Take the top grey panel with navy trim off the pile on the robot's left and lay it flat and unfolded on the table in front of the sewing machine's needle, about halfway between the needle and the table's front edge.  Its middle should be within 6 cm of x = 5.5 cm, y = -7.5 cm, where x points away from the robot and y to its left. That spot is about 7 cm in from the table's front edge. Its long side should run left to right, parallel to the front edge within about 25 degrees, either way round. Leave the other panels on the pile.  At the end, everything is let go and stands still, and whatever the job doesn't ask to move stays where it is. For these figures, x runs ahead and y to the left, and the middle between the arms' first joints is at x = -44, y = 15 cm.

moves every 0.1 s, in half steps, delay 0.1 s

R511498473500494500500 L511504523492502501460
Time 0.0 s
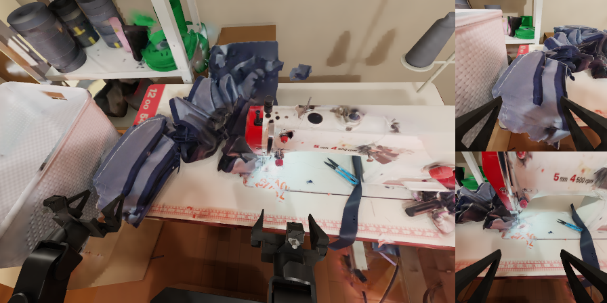C561 R519624276512539591599499487099e515619155 L405623291513538592599500486099e379620173

R519502441498488500500 L520506548486506504460
R532498442498494496500 L522496554492506503460
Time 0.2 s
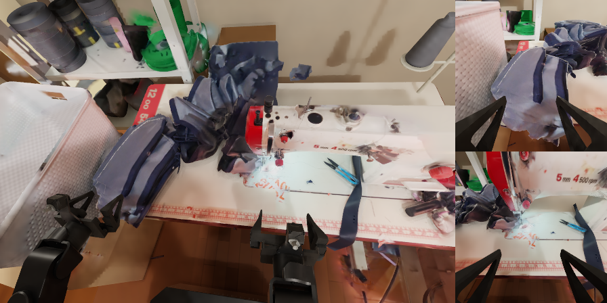C561 R519624273507538592600501492099e518618151 L407625294514544589599500485064e380620177

R533500438498494496500 L521496556492506503478
R521492437502488500500 L522512554484506504494
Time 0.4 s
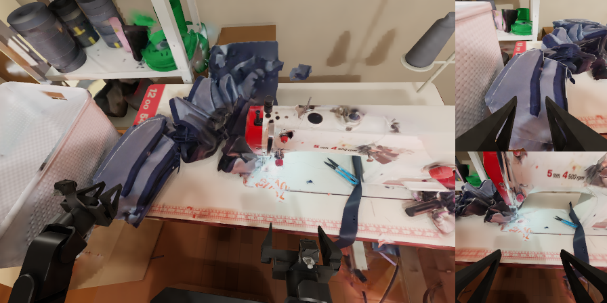C561 R523625268507539592600500493099e521616147 L409623297515545588599500484045e380620183

R530492428500490496500 L525512562484506504500
R536500425496490496500 L528502569486508504500
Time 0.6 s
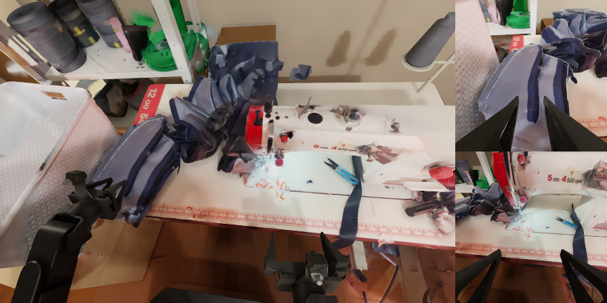C561 R526624261502539592600500498099e525613139 L411625304516552584598501481042e381619191

R527492435500488498500 L532510569482508504500
R526494445500492496500 L527510559484506504500
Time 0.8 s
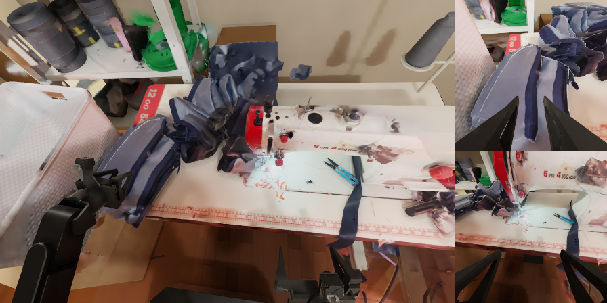C561 R527623256499538592600500501099e528610134 L413626308517556581598501479042e382618197

R521498451498494498500 L524508552486506502500
R511496458498492500500 L523512544486506502500
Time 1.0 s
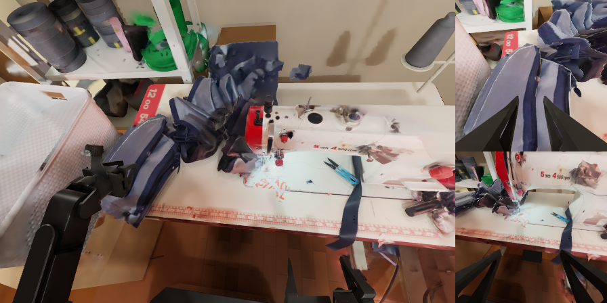C561 R530623252497538592600500504099e532606130 L415626314517560578597502477042e383616204

R514496462498494498500 L523510542490504501500
R510498469 L520502534492504501500
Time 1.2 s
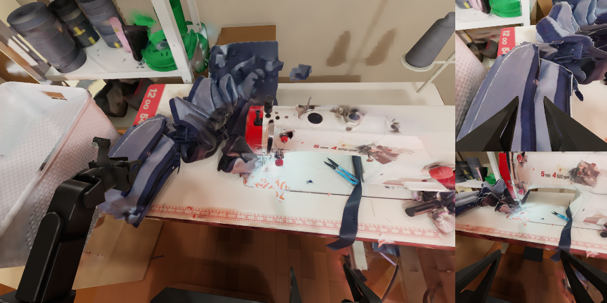C561 R531623248494538592600500506099e534604126 L417627317518564575597502475042e384615209

R502498482 L517504524492504501500
R497498490 L513502523494504501500
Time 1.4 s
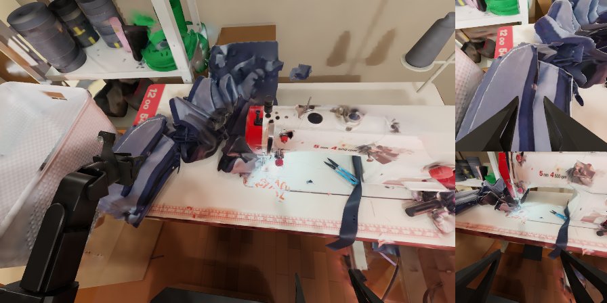C561 R533623246494539592600499506099e535602125 L418628320518566573597502474042e385614212

R497498494 L513500523
R497498494 L512500521496502498500
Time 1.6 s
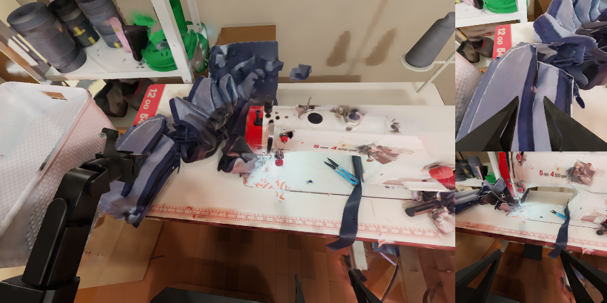C561 R533623246494539592600499506099e535602124 L419628321519568571596502473042e385613215

R497498494 L512500519
R499498494 L514498518496502498500
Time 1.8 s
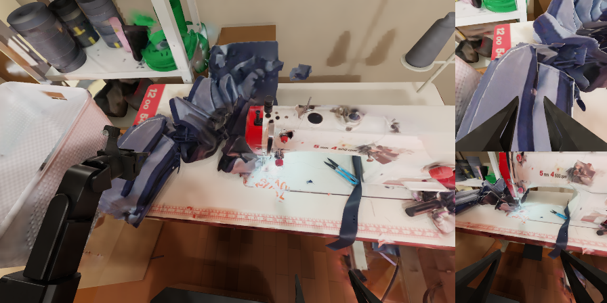C561 R532622246494539592600499507099e535602124 L420629323519569570596501473042e385612216

R500500496 L514498518
L510496515
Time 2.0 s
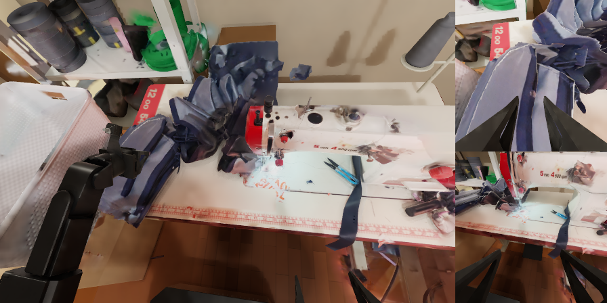C561 R532622245494539592600499507099e535602124 L421629324519570569596501473042e386611218

L507498507
L507498505
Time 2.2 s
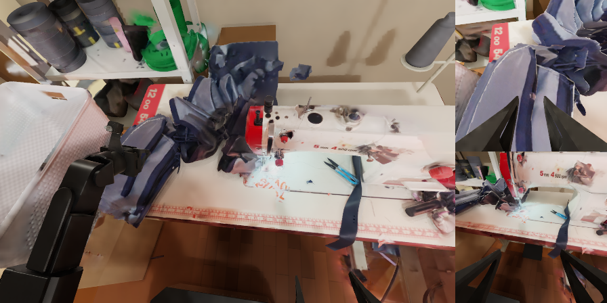C561 R532622245494539592600499507099e535601124 L421629325519570569596501473042e386611219

L507496505
L507496505
L507496505
L505496506
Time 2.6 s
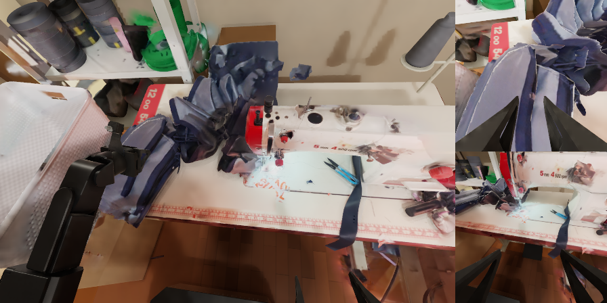C561 R532622245494539592600499507099e535601124 L421629325519570569596501472042e386611219

L502496504
hold
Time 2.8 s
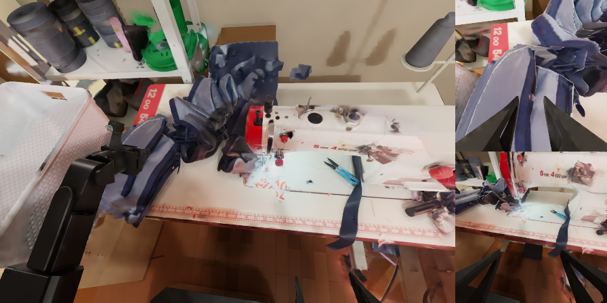C561 R532622245494539592600499507099e535601124 L421629325520570569596500472042e386610219

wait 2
L502510502
L504518504
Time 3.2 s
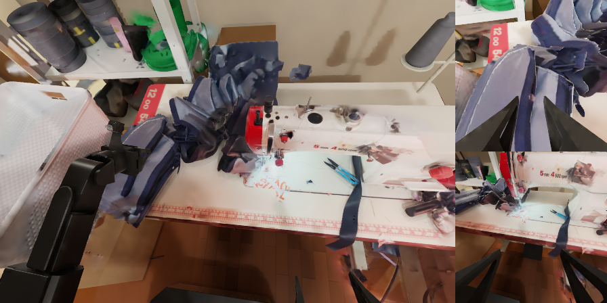C561 R532622245494539592600499507099e535601124 L422629326520569569596500472042e386610219

L504522502
L502520500
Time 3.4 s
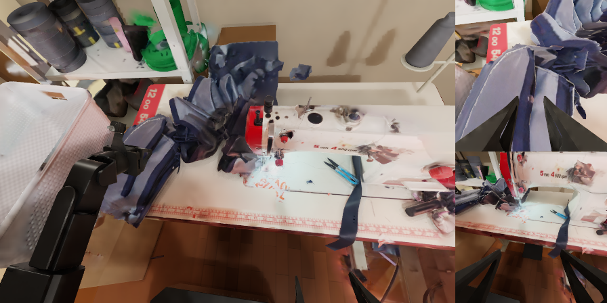C561 R532622245494539592600499507099e535601124 L422631326520569569596500472042e387610219

L500516500
L500516500
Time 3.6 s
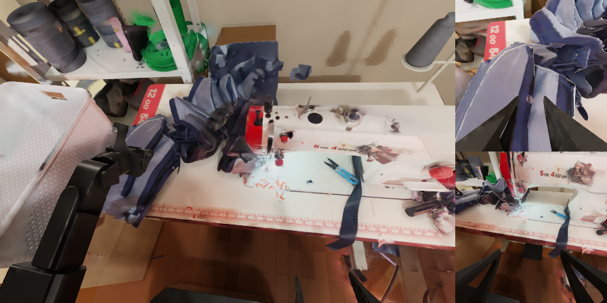C561 R532622245494539592600499507099e535601124 L423632326520569569596500472042e387610219

L500514500
L500514498
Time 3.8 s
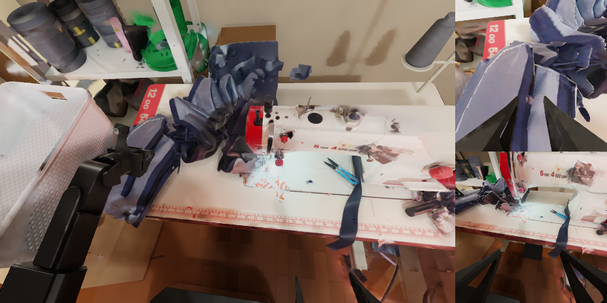C561 R532622245494539592600499507099e535601124 L423633326521569569596499472042e387610220

L498512498
L496508498
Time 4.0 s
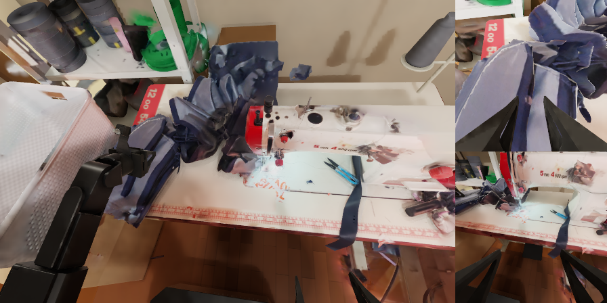C561 R532622245494539592600499507099e535601124 L423634326521569569596499472042e387610220

L496506498
L498504498
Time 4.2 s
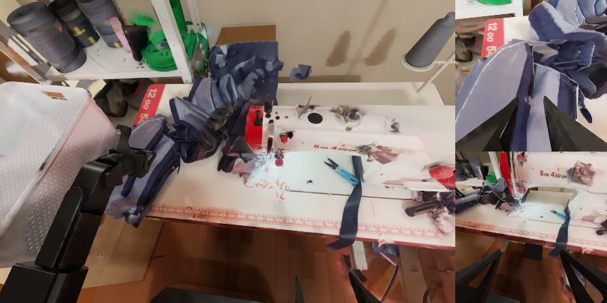C561 R532622245494539592600499507099e535601124 L423635326521569569596499472042e387610220

L496504498
L498504498
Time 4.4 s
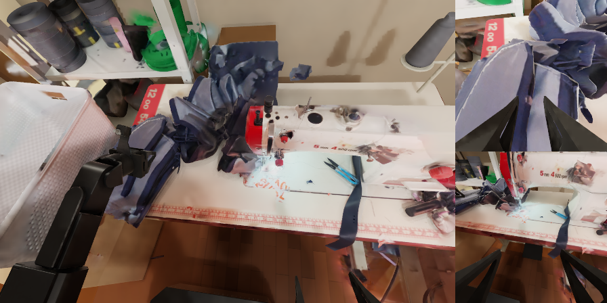C561 R532622245494539592600499507099e535601124 L423635326521569569596500472042e387610220

L498504498
L498504498
L500504498
L500504498
L500504498
hold
L500500498498500502460
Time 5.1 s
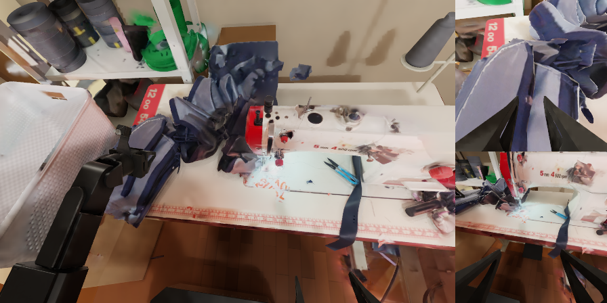C561 R532622245494539592600499507099e535601124 L423635326520569569596500472042e387610220

L500500500498500502460
L502500500500502500474
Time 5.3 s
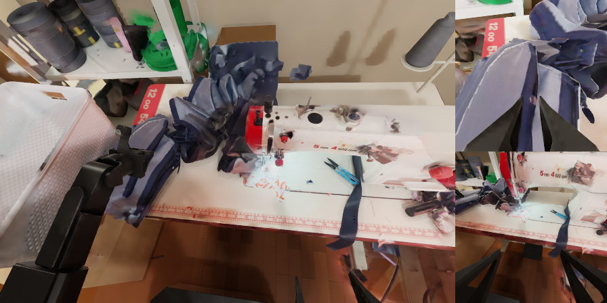C561 R532622245494539592600499507099e535601124 L423635326520570569596501472017e387610220

L500500500500500500493
L496502498500500500493
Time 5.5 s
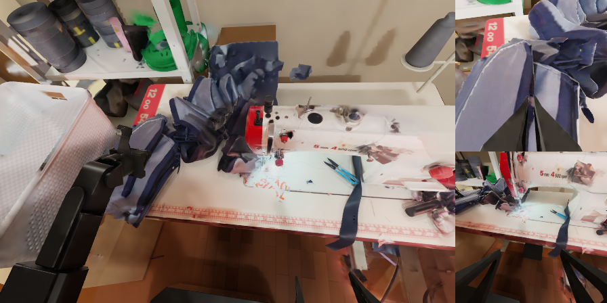C561 R532622245494539592600499507099e535601124 L423635326520570569596501472008e387610220

L498500500500500500493
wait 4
L492494479
L485488461
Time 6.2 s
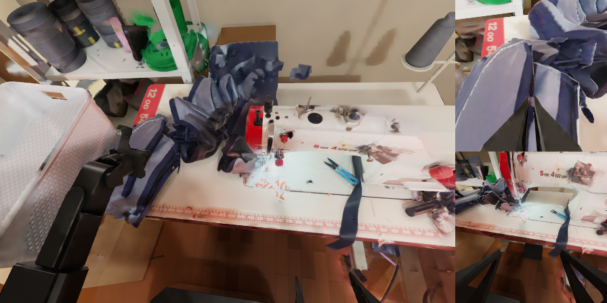C561 R532622245494539592600499507099e535601124 L423635326520570568596501472008e387611219

L490486467
L487462459502506498493
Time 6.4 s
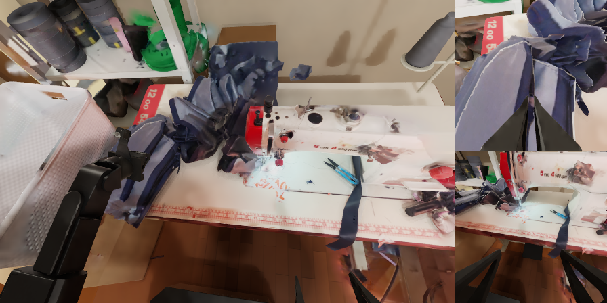C561 R532622245494539592600499507099e535601124 L423635322520571568596501471008e387612217

L482432448502512500493
L478440466510506501493
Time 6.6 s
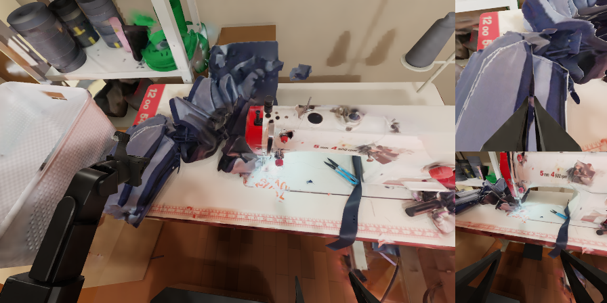C561 R532622245494539592600499507099e535601124 L423632318523572565595499467008e385613214

L485466490510500499493
L496486498
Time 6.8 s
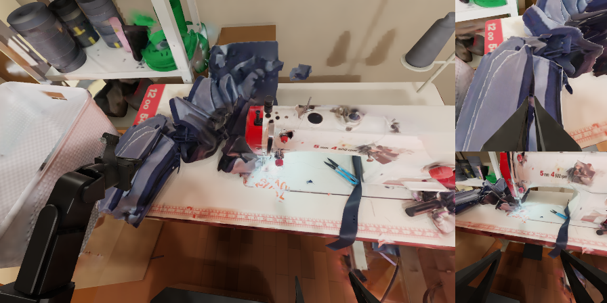C561 R532622245494539592600499507099e535601124 L421627315524571567594500466008e383614212

L496492498
L496492498
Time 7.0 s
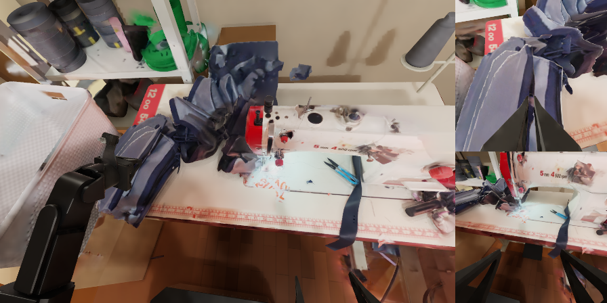C561 R532622245494539592600499507099e535601124 L421627315524571567594500466008e383614212

L496492498
L498494496
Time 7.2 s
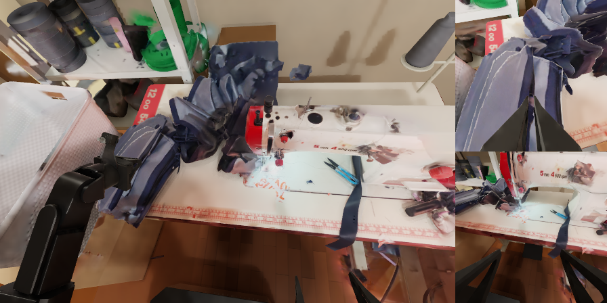C561 R532622245494539592600499507099e535601124 L421627315524570567594500466008e383614212

L498496498
hold
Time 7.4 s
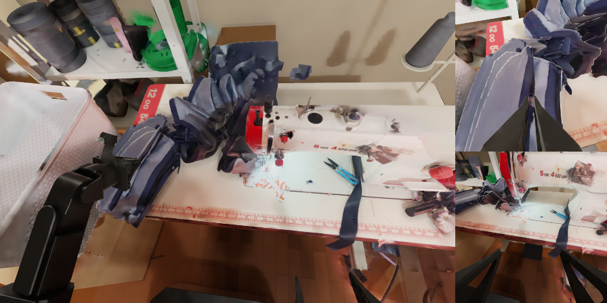C561 R532622245494539592600499507099e535601124 L421627315524570567594500466008e383614211

hold
hold
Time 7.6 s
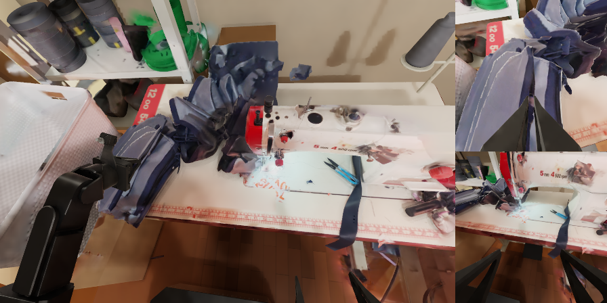C561 R532622245494539592600499507099e535601124 L421627315524570567594500466008e383614211

hold
L517500476500504500493
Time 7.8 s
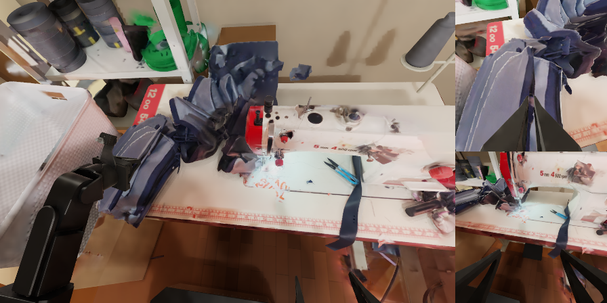C561 R532622245494539592600499507099e535601124 L421626315524570567594500466008e383614211

L535502452500508500493
L540506447500510500493
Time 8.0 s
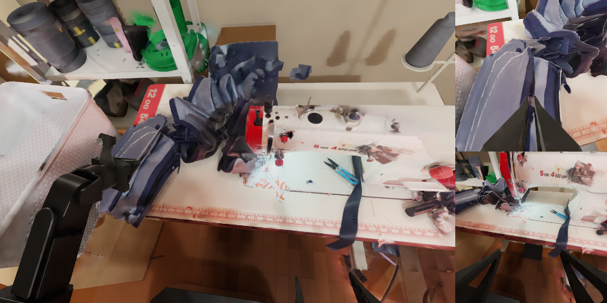C561 R532622245494539592600499507099e535601124 L421626313525569568594500466008e383614209

L548506446498512500493
L556498445500512500493
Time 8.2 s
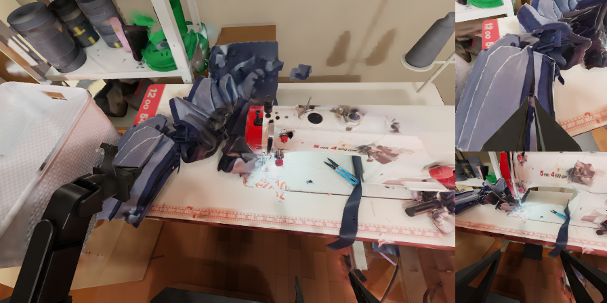C561 R532622245494539592600499507099e535601124 L423627307526570566593501463008e382616205

L563496438502514498493
L547500456500510498493
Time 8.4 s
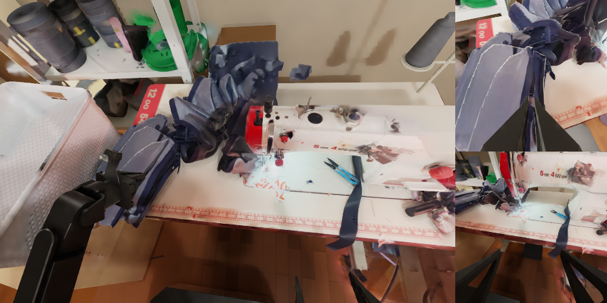C561 R532622245494539592600499507099e535601124 L428627302529570566591501459008e383617202

L546502464500520498493
L556500463500534500493
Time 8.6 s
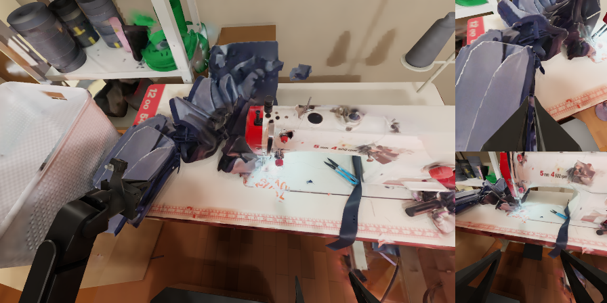C561 R532622245494539592600499507099e535601124 L433628297534570563588500453008e384618199

L554506464500538500493
L535512476500536502493
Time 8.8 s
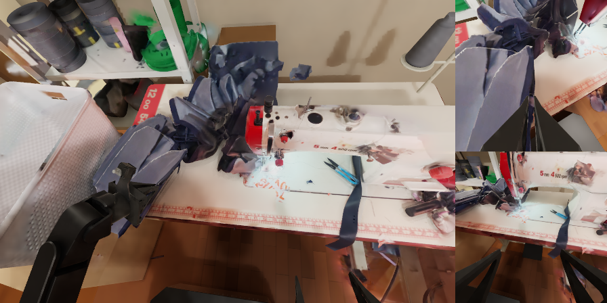C561 R532622245494539592600499507099e535601124 L439627294542569559582499443008e383618200

L530516484498536504493
L535520490498538504493
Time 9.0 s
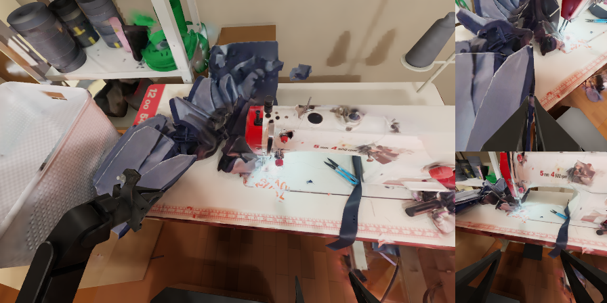C561 R532622245494539592600499507099e535601124 L442628290549569553574499432008e379617200

L540516499500536504493
L541516503498534504493
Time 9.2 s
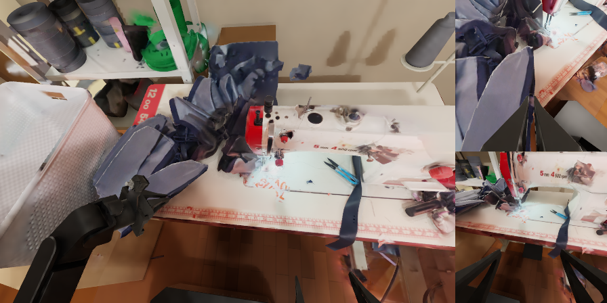C561 R532622245494539592600499507099e535601124 L447630288557569544561500421008e377615204

L546520499498536502493
L546524501498536504493
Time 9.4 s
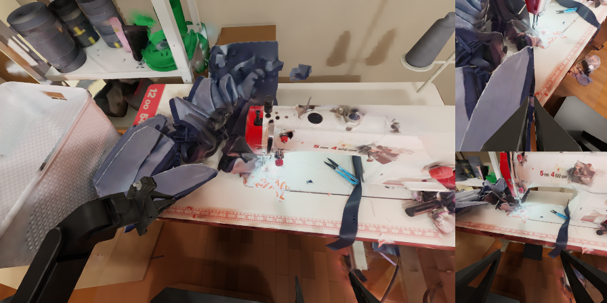C561 R532622245494539592600499507099e535601124 L453630286564568536549500413008e376613209

L546526501496536504493
L551524502496536504493
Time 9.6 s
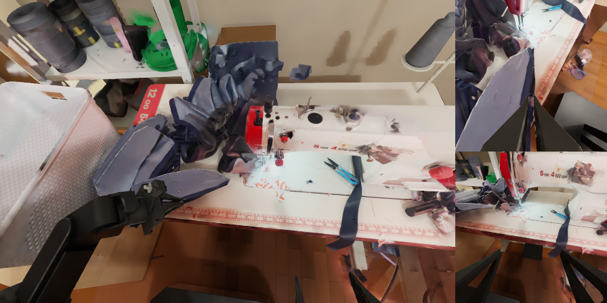C561 R532622245494539592600499507099e535601124 L456632285567569529539500408008e376612213

L556526500498534504493
L566528496498534502493
